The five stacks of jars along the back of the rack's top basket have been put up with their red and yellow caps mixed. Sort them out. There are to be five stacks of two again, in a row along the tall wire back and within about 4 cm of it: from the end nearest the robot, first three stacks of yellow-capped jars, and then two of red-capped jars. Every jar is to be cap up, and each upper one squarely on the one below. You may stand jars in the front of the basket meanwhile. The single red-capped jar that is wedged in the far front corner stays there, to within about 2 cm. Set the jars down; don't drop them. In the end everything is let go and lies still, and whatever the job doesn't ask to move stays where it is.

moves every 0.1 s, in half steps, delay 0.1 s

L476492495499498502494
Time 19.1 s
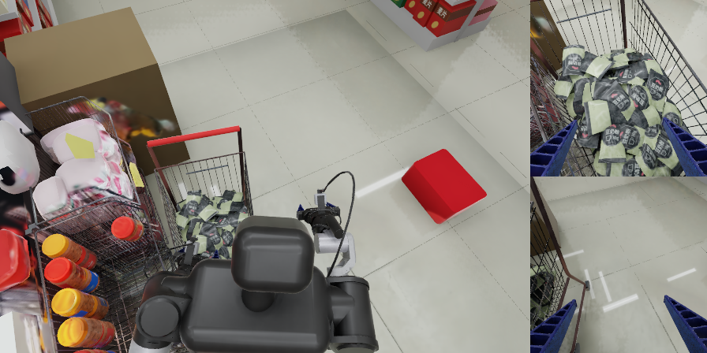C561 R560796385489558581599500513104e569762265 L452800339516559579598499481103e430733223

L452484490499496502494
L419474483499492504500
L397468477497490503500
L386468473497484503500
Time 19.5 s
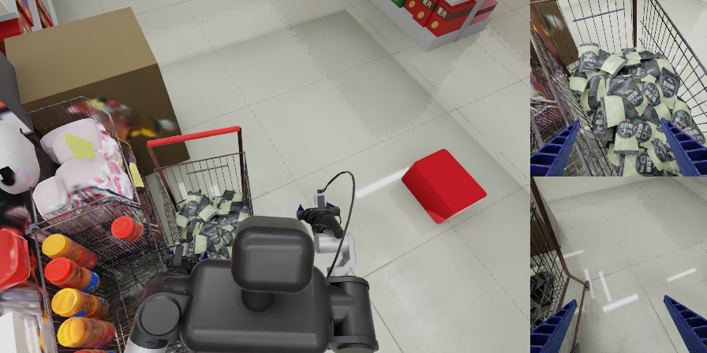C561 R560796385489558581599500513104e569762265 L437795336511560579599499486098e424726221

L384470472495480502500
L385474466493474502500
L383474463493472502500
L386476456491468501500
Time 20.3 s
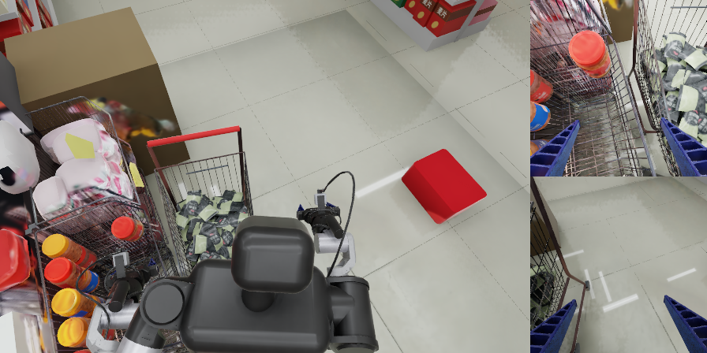C561 R560796385489558581599500513104e569762265 L391786318478570568595500532098e422706214

L400484425489454496500
L406488412487450495500
L413488408490448494500
L424488402490446492500
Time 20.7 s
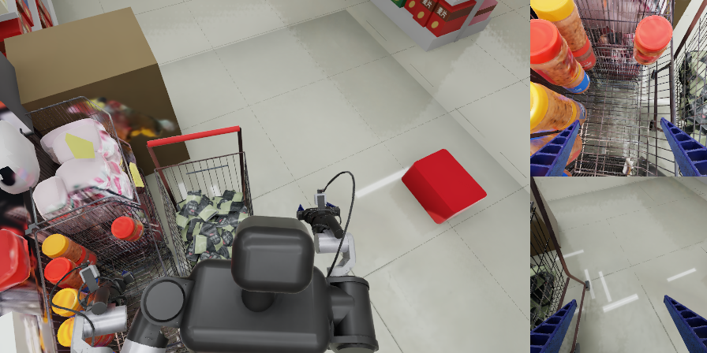C561 R560796385489558581599500513104e569762265 L374783304462576553581499559098e425703212

L433488401488446491500
L447488400489446489500
L457488402492446488500
L470490411494452489500
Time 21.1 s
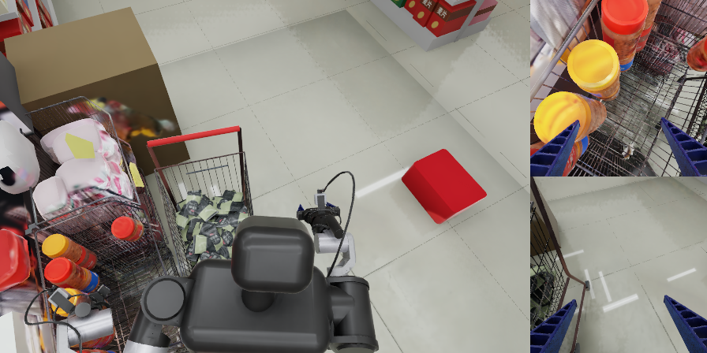C561 R560796385489558581599500513104e569762265 L361781283451582529551500586098e428701211

L479492421495456492500
L488494442497466492500
L494496459498476495500
L497498480499488497500
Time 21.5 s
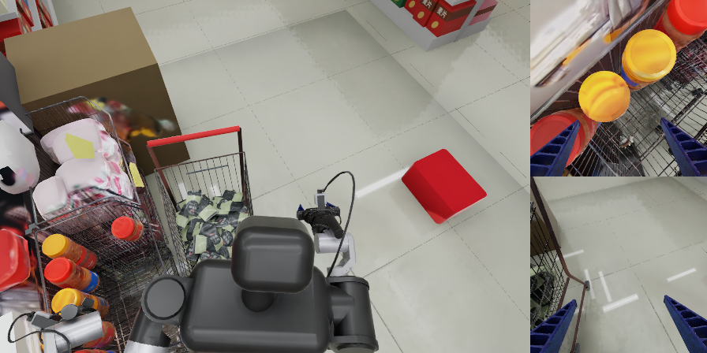C561 R560796385489558581599500513104e569762265 L358780269451586513525500597098e428699211

L498500493
hold
hold
hold
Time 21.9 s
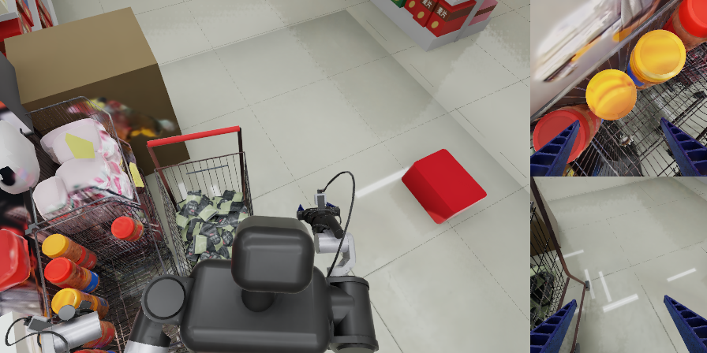C561 R560796385489558581599500513104e569762265 L358780267451587511522500598098e428700211

hold
L490518494
L479538488
L474552490
L470556495
L471552502
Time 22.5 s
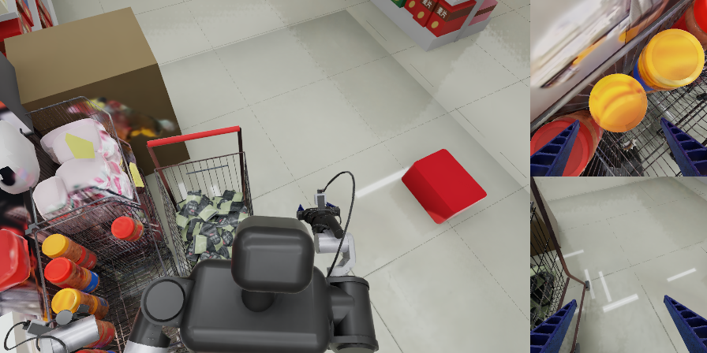C561 R560796385489558581599500513104e569762265 L353787265451587511522500598098e427704212

L475548503
L481538505
L487530506
L494516504500500500460
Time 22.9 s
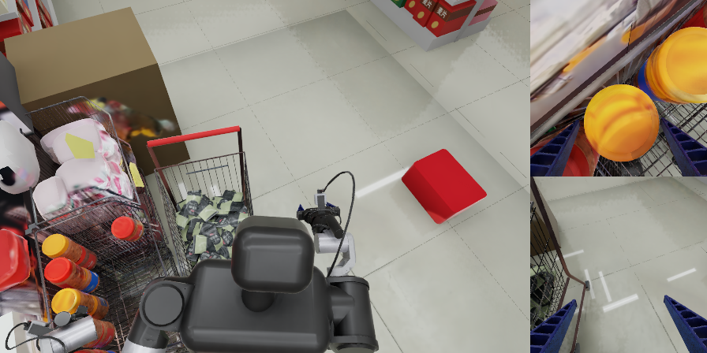C561 R560796385489558581599500513104e569762265 L348796266451587511522500598098e423710214

L499506504500500500460
L499500502500500500460
L499500502500500500460
L500502500500500500460
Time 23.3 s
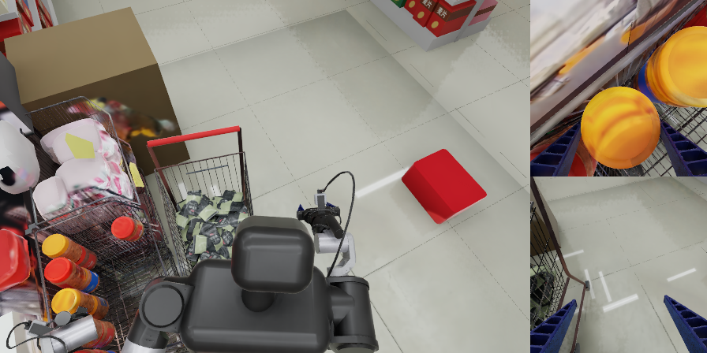C561 R560796385489558581599500513104e569762265 L348797266451587511522500598088e423710215

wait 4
L516494508500510500490
L531486519500518500490
L561470530500524500490
L581460540500528500490
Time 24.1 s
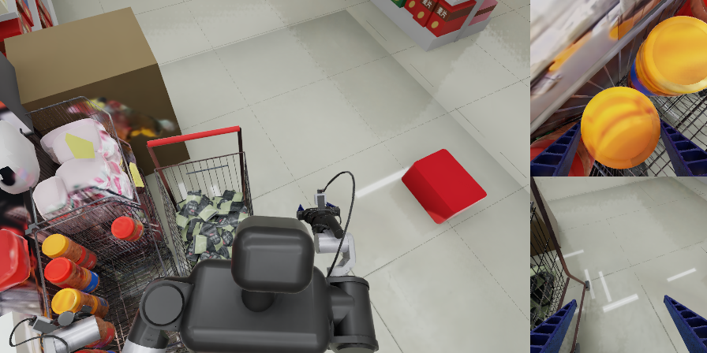C561 R560796385489558581599500513104e569762265 L352795268452587515530500595088e425709214

L598484540500518500490
L605512539502506501490
L599556528503484497490
L580584516503468499490e548592519
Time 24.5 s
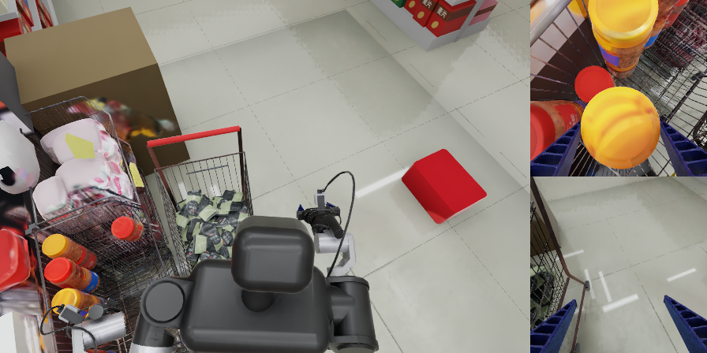C561 R560796385489558581599500513104e569762265 L373796275452586516535502594088e436713212

L578594509503456497490e550598532
Re500500500 L553556508501474496490e522552519
Re500500500 L521518508501492496490e490506505
Re500500500 L496496500e474482494
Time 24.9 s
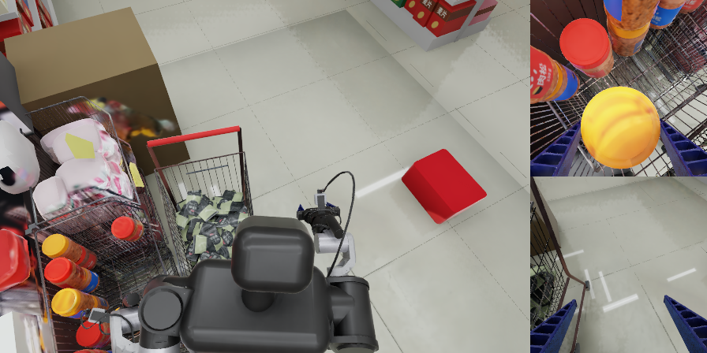C561 R560796385489558581599500513104e569762265 L383809276451587508515500599088e443726216

L529536496499476502490
Re500500500 L529536498499478502490e511534515
L553552508504474495490e510540523
Re500500500 L519526496499482502490e495520513
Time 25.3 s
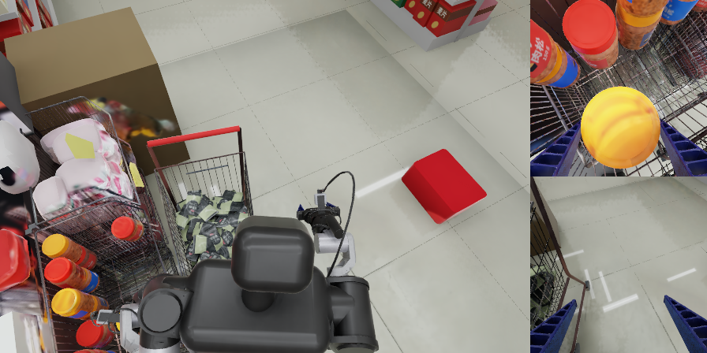C561 R560796385489558581599500513104e569762265 L387814275449586501502500600088e443730218

Re500500500 L520516504500494496490e483504504
L520526499499480502490
L536542497500472500490
L542544503501476496490e498530523
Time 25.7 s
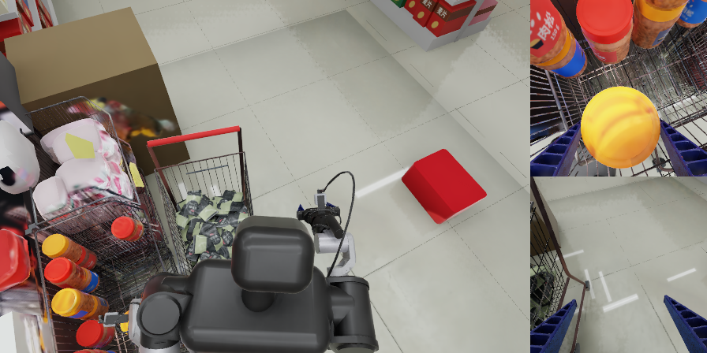C561 R560796385489558581599500513104e569762265 L394822275451587493486500599088e442734221

L513516501500488500490e478508507
L504504501
hold
hold
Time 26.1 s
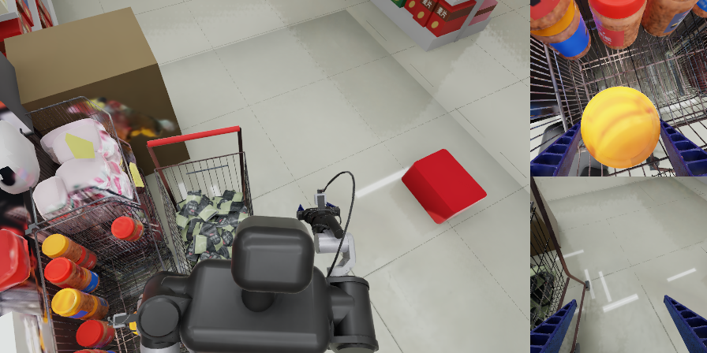C561 R560796385489558581599500513104e569762265 L395824275451587490480500598088e441737223

hold
L497502501
L497506501
L500508500e464492499
L500508500e453488499
L501510498
L503510499
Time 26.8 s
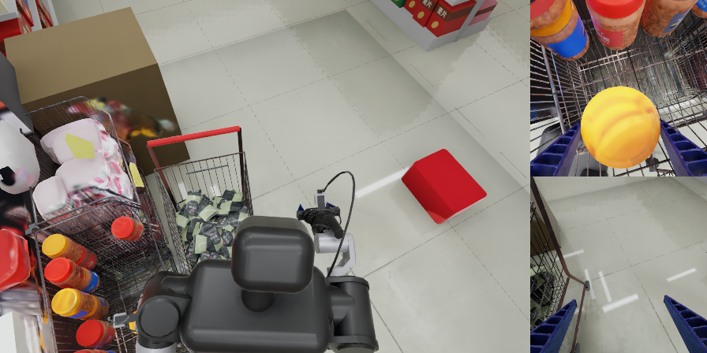C561 R560796385489558581599500513104e569762265 L395825275451587490481500598088e436736223

L501508503e464492503
L501506503e455488504
L500506500
L503508499
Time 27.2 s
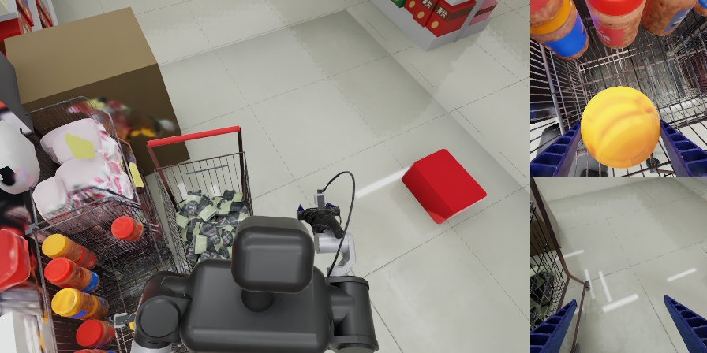C561 R560796385489558581599500513104e569762265 L395827275451587490481500598088e431735224

L500508500
L500500500
L500500500
L502498501
